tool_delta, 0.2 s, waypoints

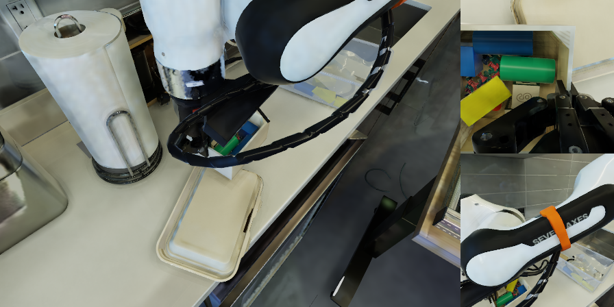R -50 417 321, 1 100 3, -60 3 -80, 5. Camera 555, 0 80 60, 100 0 0

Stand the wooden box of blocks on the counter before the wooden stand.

R473445496496501497495
